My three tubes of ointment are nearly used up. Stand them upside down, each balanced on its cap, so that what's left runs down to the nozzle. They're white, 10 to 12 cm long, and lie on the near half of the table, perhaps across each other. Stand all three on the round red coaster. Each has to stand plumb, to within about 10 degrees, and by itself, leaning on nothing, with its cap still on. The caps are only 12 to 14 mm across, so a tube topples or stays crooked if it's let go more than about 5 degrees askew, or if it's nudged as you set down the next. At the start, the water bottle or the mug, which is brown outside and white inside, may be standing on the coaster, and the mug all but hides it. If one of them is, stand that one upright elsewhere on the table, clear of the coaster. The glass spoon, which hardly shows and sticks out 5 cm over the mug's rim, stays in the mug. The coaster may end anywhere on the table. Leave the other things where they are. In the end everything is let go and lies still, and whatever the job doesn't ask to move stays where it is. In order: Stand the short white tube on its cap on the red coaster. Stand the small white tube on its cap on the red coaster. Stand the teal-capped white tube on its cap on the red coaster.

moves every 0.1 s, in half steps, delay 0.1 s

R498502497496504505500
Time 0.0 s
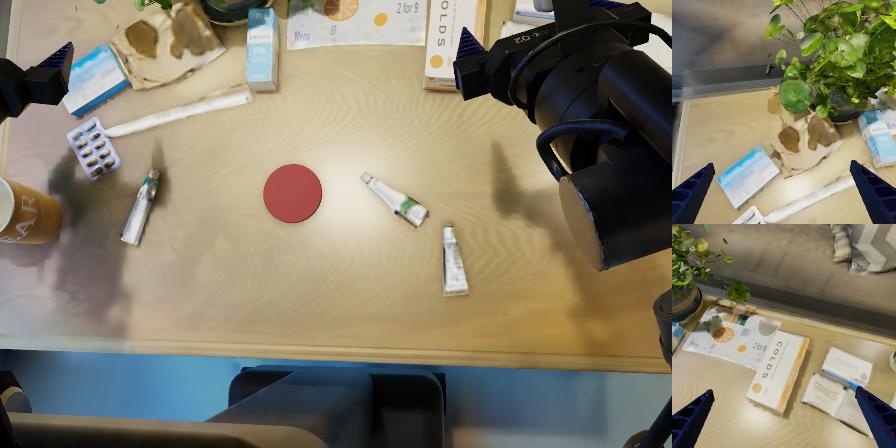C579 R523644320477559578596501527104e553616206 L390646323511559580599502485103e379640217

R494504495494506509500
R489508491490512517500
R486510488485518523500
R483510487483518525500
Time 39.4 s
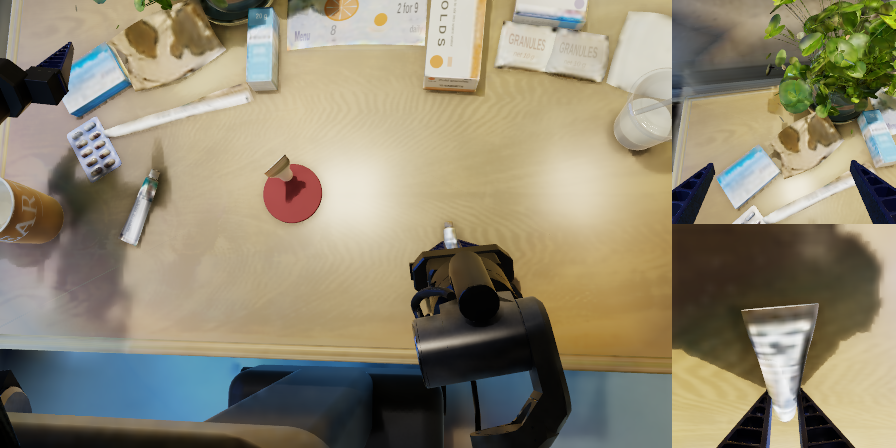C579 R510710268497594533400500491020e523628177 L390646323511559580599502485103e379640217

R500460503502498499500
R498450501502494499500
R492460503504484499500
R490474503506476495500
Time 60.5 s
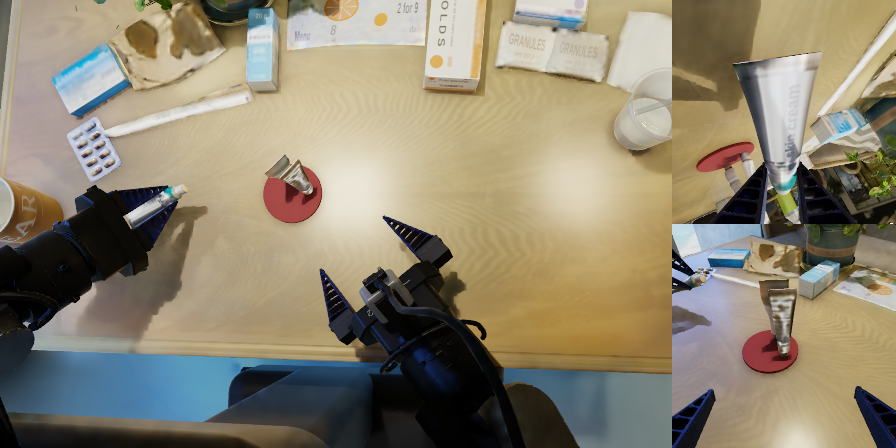C579 R477686268441535573578500563102e536614169 L414693286545567559461455580023e347622193

L522498486526524508500
L520496490527522510500e496496501
L519498489525522511500
L517500490525520514500
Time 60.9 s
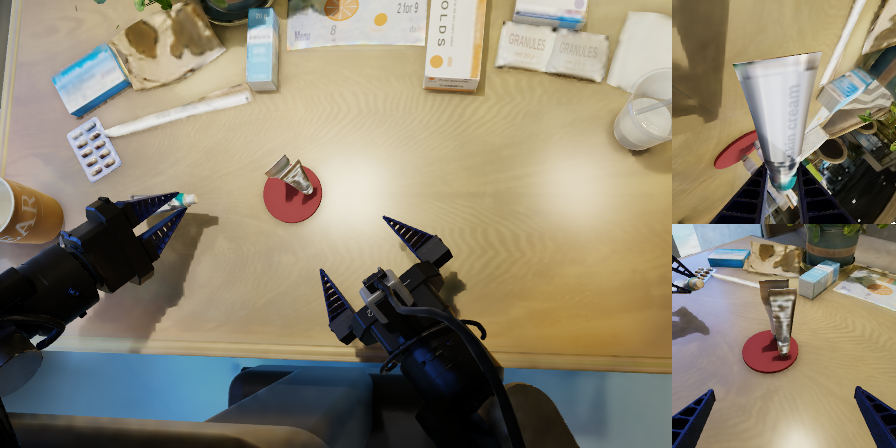C579 R477686268441535573578500563102e536614169 L418692284552557564480435574023e344621193

L517502490525520517500
L519500491523520515500
L516502491523520518500
L514502492523520521500
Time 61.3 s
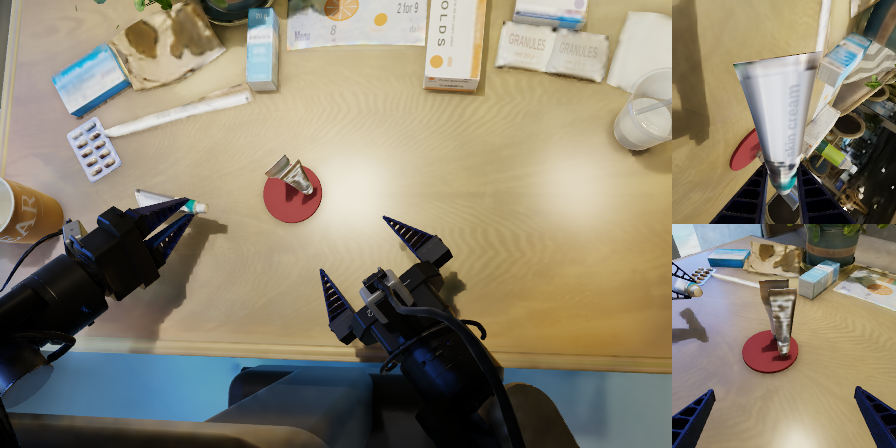C579 R477686268441535573578500563102e536614169 L421692282554552566497423563023e344621193

L517502493523520521500
L517502493523520521500
L515500494523518521500
L515500494523518521500
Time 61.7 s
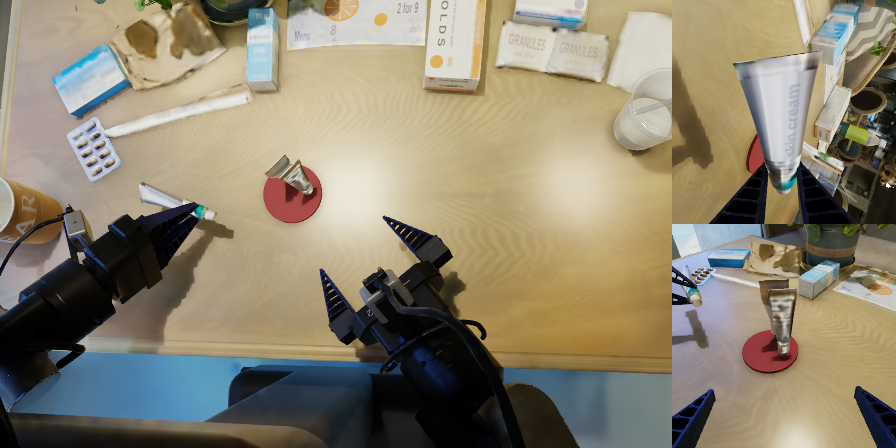C579 R477686268441535573578500563102e536614169 L424692281555550567520414548023e345622193

L516502491523518521500
L516504491524518522500
L516502491523518521500
L514502492521518522500
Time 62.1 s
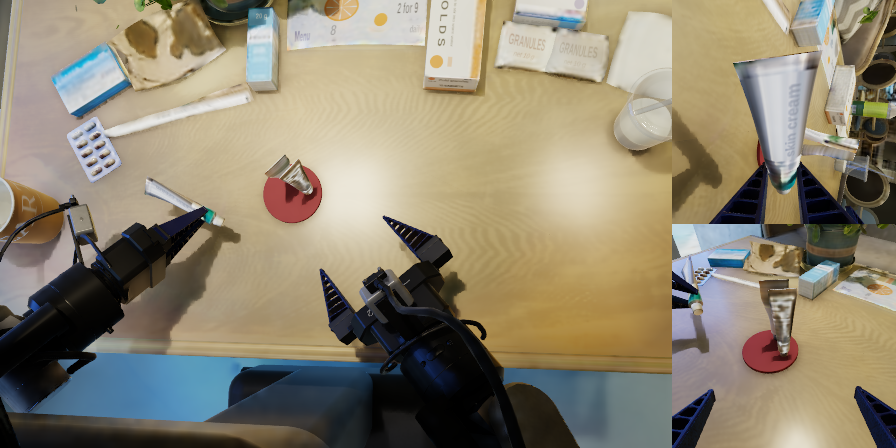C579 R477686268441535573578500563102e536614169 L426692280557547568540413528023e348623192

L515502494524516522500
L517502493523516521500
L512502493523516521500
L512502493524518522500
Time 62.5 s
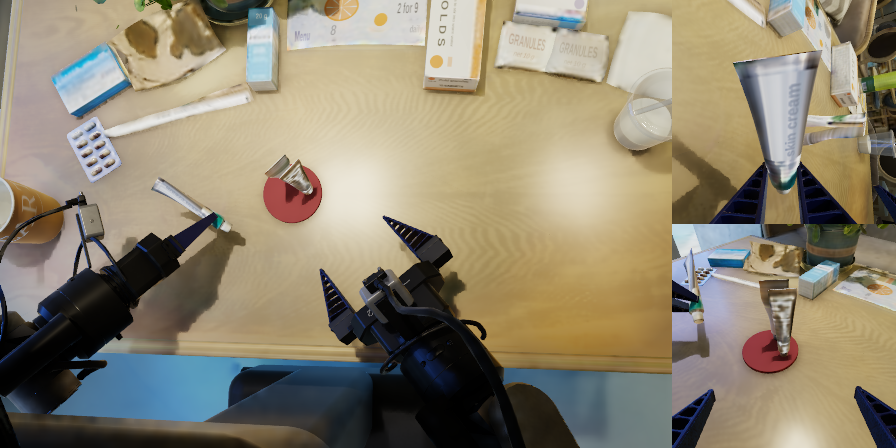C579 R477686268441535573578500563102e536614169 L429693279557545568557418506023e350624190

L514502492524516522500
L516502491524516522500
L515502494523516521500
L514502495524514522500
